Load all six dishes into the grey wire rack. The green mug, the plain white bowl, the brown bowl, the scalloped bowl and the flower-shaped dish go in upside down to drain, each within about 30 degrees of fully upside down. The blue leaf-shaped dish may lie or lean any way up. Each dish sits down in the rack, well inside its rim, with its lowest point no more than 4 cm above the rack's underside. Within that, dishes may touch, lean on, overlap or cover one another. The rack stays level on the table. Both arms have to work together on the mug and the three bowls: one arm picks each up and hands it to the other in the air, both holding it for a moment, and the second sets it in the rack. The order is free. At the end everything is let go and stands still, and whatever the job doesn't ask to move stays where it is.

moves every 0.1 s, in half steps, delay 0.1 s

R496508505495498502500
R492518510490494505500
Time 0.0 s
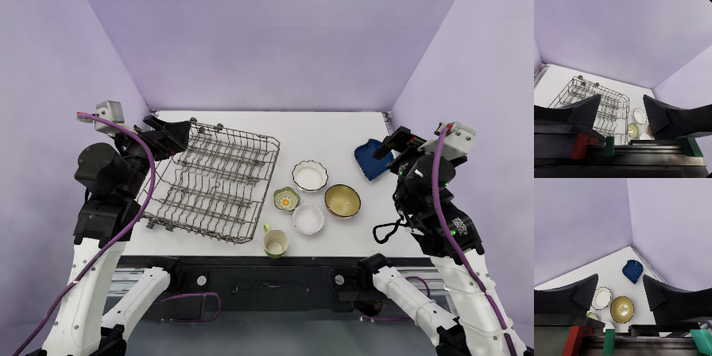C560 R586615341537508593590519462092 L446608353517497599586452484092

R483542523477490510500
R474560535466484517500
R465570540462482520500
R459568540466480521500
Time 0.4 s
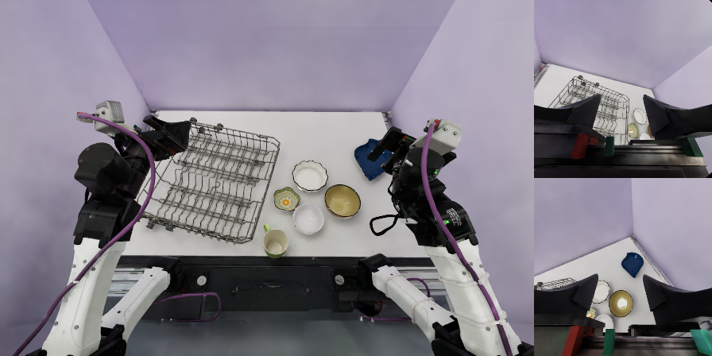C560 R585623345534521592591516462092 L446608353517497599586452484092

R457558533474480522500
R458552531479482522486
R459552534479484522486
R464552533479486522490
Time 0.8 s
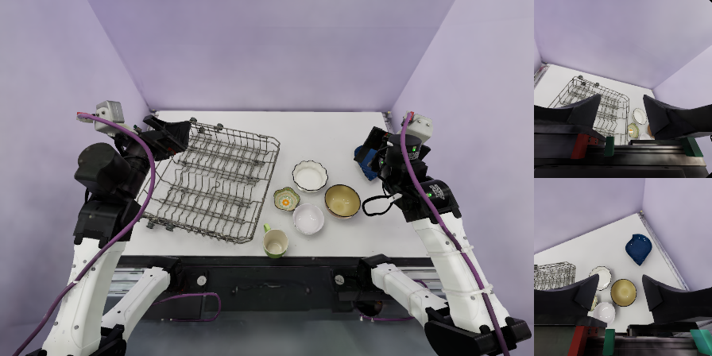C560 R579637352524542588593516467084 L446608353517497599586452484092

R462560537475484520488
R462564537475484520489
R463560535476484519492
R463560535476484519488
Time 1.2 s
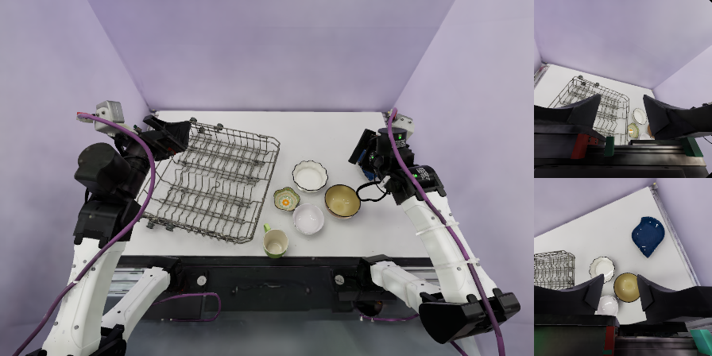C560 R575649357515557581594518470068 L446608353517497599586452484092

R463562535476486519489
R466560534478486519491
R467560535478486519488
R467558537478486519489
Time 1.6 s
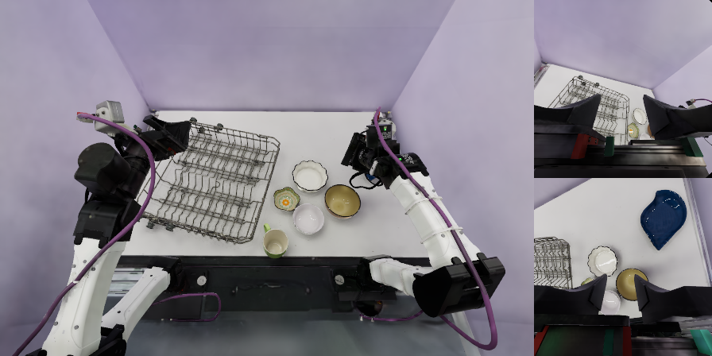C560 R571662362505571570594520473055 L446608353517497599586452484092

R469554537480486518492
R468556539480486518492
R471550542482484519492
R475536544487486518494
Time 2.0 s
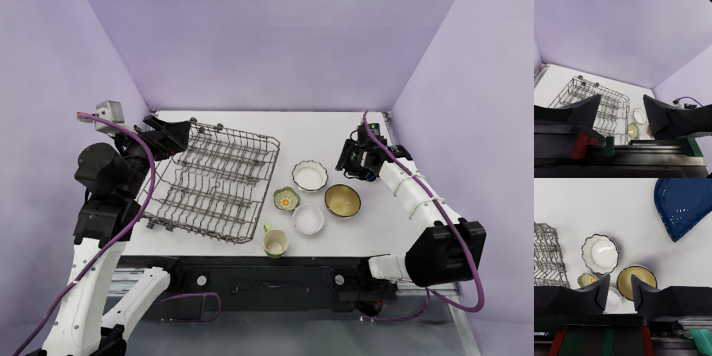C560 R567677364495583555594523474042 L446608353517497599586452484092

R477528543487484517500
R481518540489482517500
R483510534492482516500
R487506527493486512500
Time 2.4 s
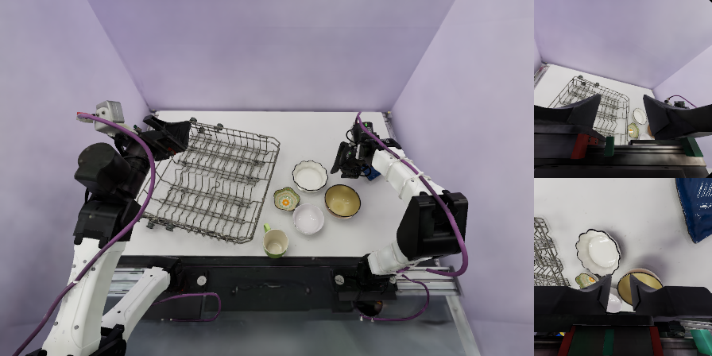C560 R565687367486589544593527475039 L446608353517497599586452484092

R489504517489486511500
R490500515489486511500
R492498514489486511500
R494498510488486508500
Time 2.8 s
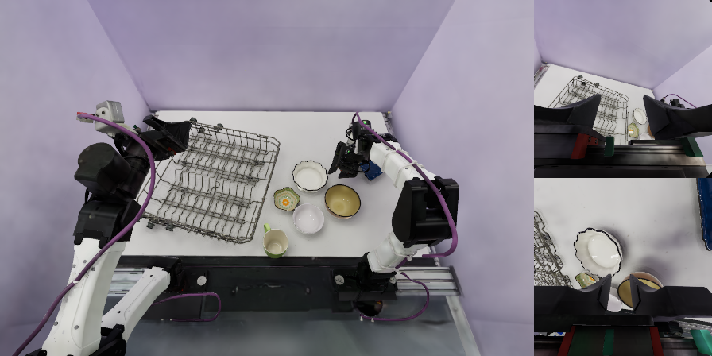C560 R564691369479591536593530477039 L446608353517497599586452484092

R493496506488488508500
R493496508488488508500
R495498507488488510500
R498494506493490508500
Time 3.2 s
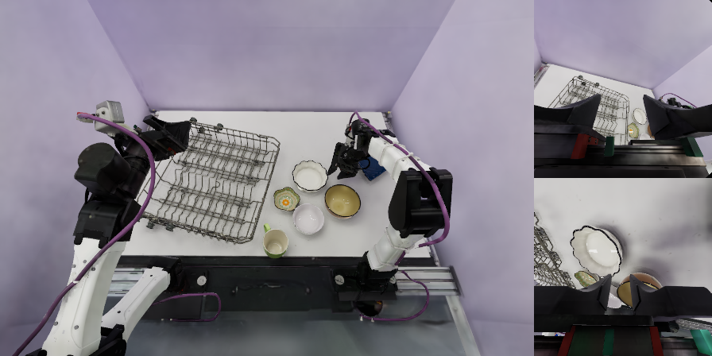C560 R564694369475593527592532478039 L446608353517497599586452484092

R496488505498492506500
R496482505501494503500
R495480509503494503500
R496480509504494501500
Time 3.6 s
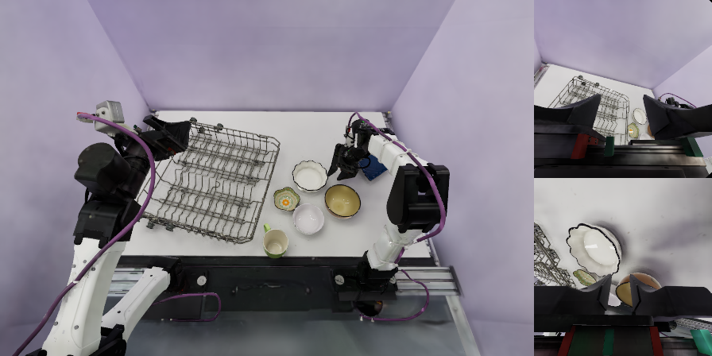C560 R564695369473593523592532479039 L446608353517497599586452484092

R496480511504494501500
R496482511504496501500
R498490506
hold
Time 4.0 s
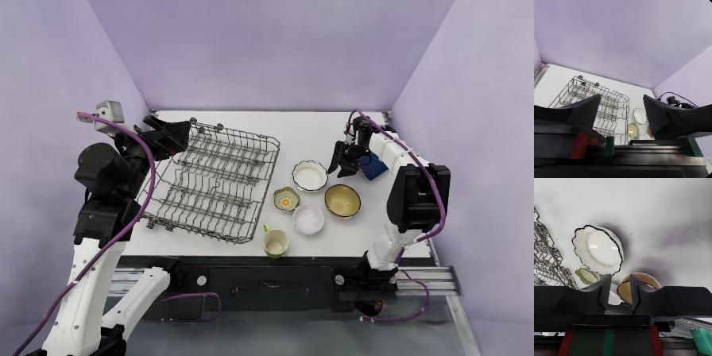C560 R564692370472593525592533481039 L446608353517497599586452484092

hold
hold
hold
hold
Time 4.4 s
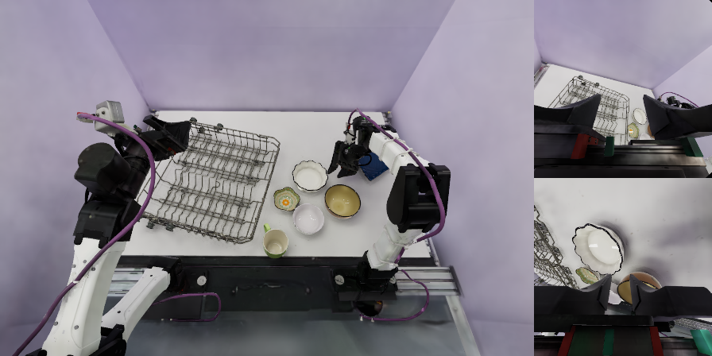C560 R564692370471593524592533481039 L446608353517497599586452484092

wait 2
R503512510495496502500 L504506501499504502500
R504524519489492502500 L506512502497508503500
R497552520481490504500 L516528504493518508500
R489574513477488504500 L526542506491528512500
R488558498481490504500 L526540506491526512500
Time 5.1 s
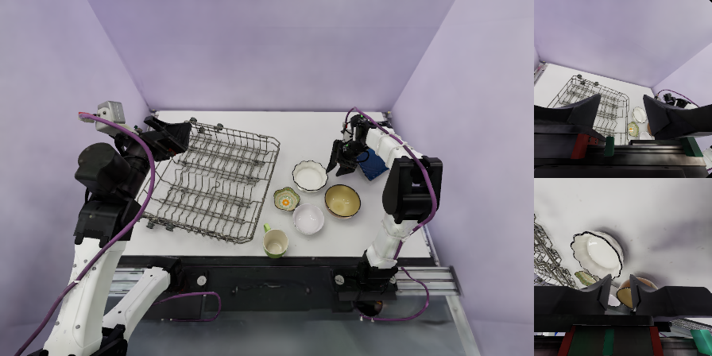C560 R563697374470594518593533482039 L446610353519498598586452482092

R485552494481490504500 L538558506488532515500
R482542497486488503500 L547564505489536517500
R482528502490490503500 L539556504492530514500
R482528495492492503500 L542560508492532514494
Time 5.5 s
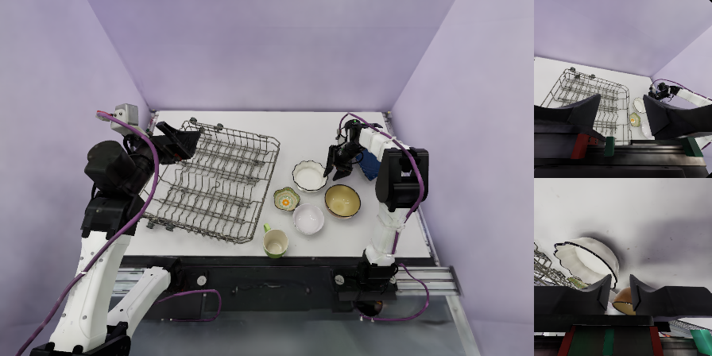C560 R563707374468594508593533482039 L450619354531507595585454475092

R485518490495494502500 L546558509494536515494
R487508495 L540544509499532515500
R489506496497496501461 L545550511499534515500
R490508494497496501461 L550552510499536515500
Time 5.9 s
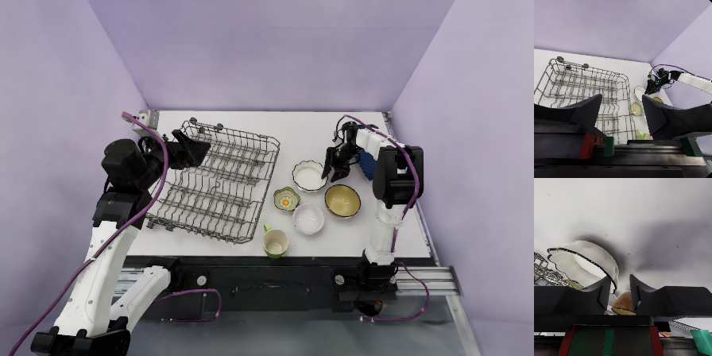C560 R561709374466594505593534483032 L455630355543516589584456467086

R491508495498496499475 L544538508501532513500
R501512492497500497494 L551546511499536515493
R501512492497500497494 L555548513501538515493
R501512492497500497494 L548534510502534511495
